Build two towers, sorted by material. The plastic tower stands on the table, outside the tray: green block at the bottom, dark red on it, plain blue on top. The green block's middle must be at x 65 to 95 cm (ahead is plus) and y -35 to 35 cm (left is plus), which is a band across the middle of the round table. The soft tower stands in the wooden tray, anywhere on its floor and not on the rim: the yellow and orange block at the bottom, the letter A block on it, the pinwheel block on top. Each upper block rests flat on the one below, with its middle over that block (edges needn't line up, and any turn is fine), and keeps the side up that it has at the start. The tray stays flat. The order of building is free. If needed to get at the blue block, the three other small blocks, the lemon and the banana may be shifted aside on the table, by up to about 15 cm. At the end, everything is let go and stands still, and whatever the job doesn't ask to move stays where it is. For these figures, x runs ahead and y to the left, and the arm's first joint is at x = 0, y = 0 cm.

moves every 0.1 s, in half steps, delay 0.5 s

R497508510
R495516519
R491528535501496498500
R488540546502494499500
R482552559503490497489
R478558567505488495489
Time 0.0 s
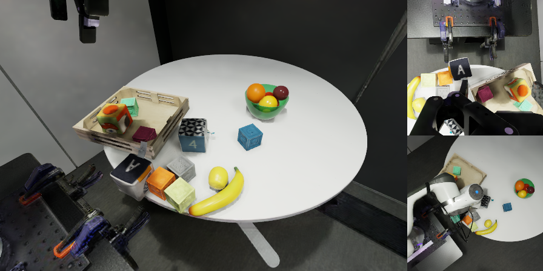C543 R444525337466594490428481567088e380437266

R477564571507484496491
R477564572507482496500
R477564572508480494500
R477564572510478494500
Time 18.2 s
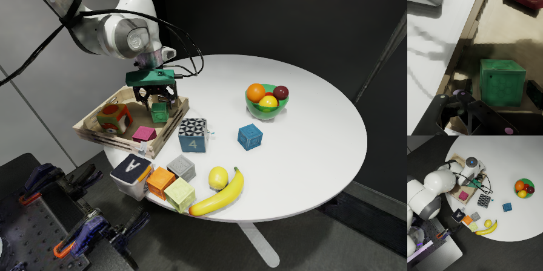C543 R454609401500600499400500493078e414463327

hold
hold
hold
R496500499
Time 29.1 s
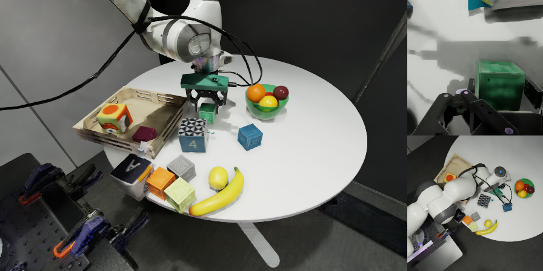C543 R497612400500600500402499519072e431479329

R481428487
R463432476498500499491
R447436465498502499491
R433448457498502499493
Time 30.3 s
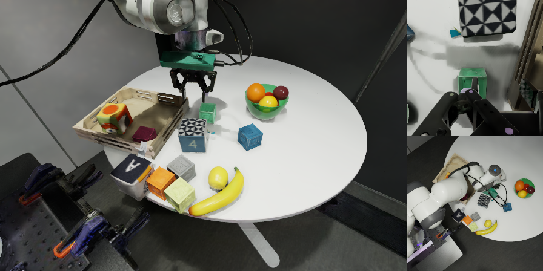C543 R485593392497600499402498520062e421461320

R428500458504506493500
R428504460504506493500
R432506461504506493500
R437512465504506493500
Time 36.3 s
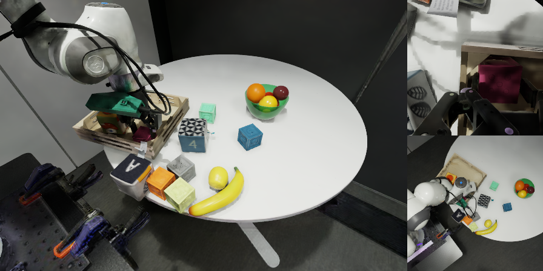C543 R448609368500600499404500528062e409451314

R503510513
R503510513
R501510511
R501508511
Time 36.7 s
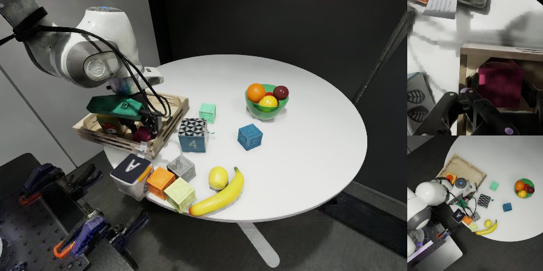C543 R447610368500600499404500528062e409452315

R500504506
R501500504
hold
hold
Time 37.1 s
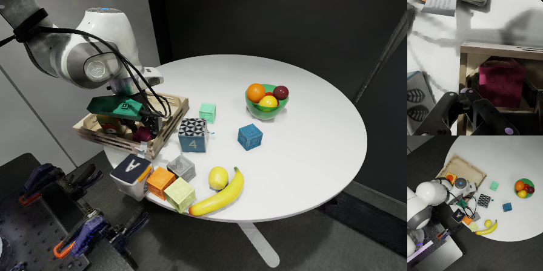C543 R448611368500600500404500528062e409452316

hold
hold
hold
R499498498499500502460
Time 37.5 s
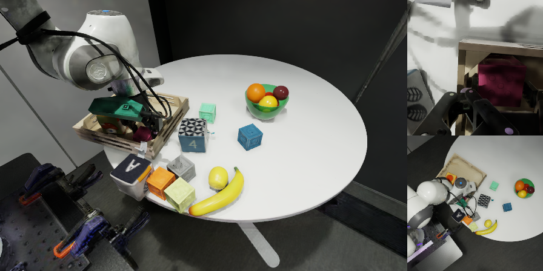C543 R448612369500600500404500528062e410453317

R499498498499500502460
R499498498499498502460
R501498498499498502460
R499498498499498502460
R499498498499498502460
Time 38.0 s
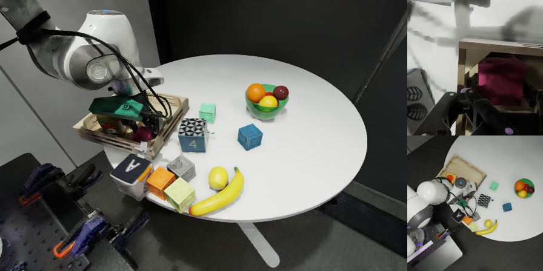C543 R448612370501600500404500528061e410453317

R499498498499498502460
hold
hold
hold
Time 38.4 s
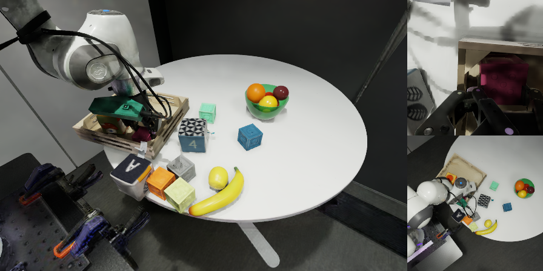C543 R448612370500600500404500528048e410453316

hold
R499482498
R499464498
R501438498
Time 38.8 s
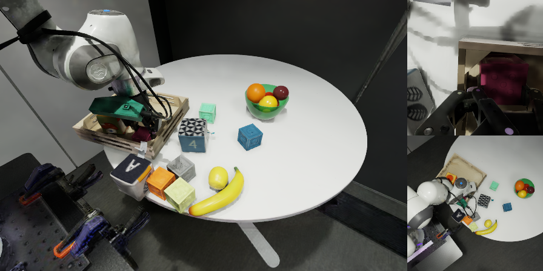C543 R448612370500600501404500528048e410453316

R502414499
R506400500
R508394500
R523402506
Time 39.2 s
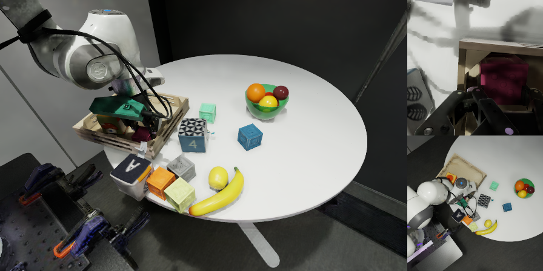C543 R448611370499600500404499527048e410452316

R538414514
R555432525501498496490
R569446535
R578462541501496498490
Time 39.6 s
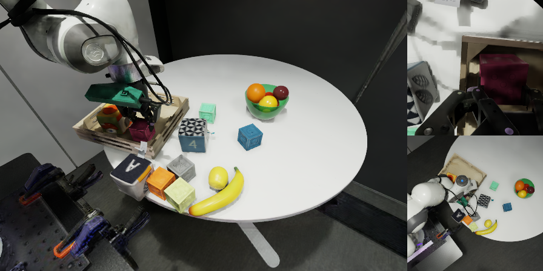C543 R448602371498600500404499527048e407448310

R583472545
R588484550499496498490
R591494555
R590506559499496498490
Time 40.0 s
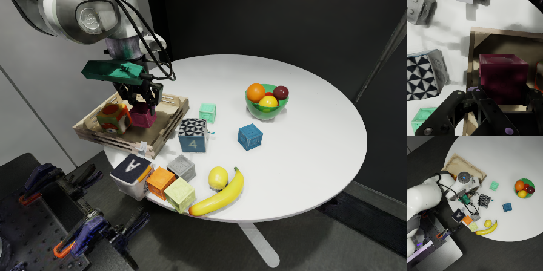C543 R452589374499600501404498527048e403444304

R591512561
R593520562498496499490
R593522562498496499490
R593526562498496499490
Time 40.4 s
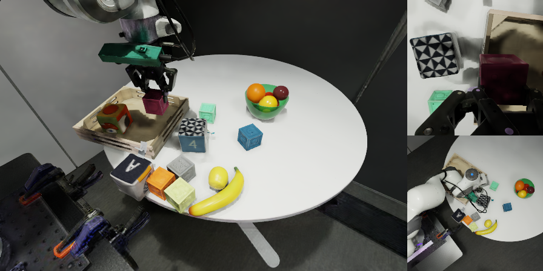C543 R462582379499600501403499525048e405445304

R593530562498496499490
R593534562
R593536564499496498490
R589546563
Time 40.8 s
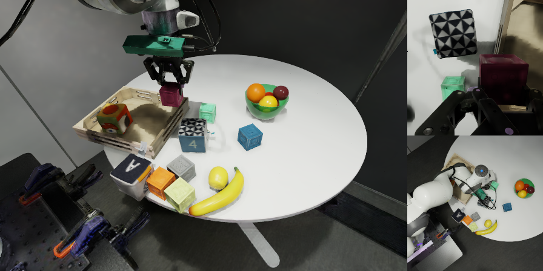C543 R473581386499600501403499522048e411449310

R582550557
R562548545
R549552536
R536552528
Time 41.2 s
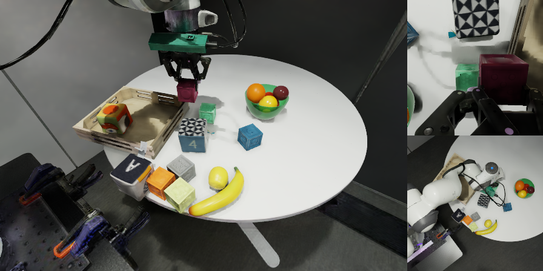C543 R485582393499600501402499520048e417456316

R529550522
R522540518
R517538513
R513534512
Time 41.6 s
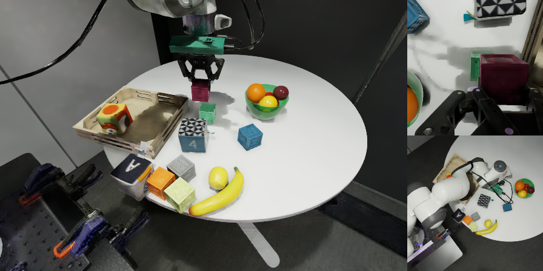C543 R494587400499600501402499519048e423464321

R512534509
R512534509
R512530509
R512530509
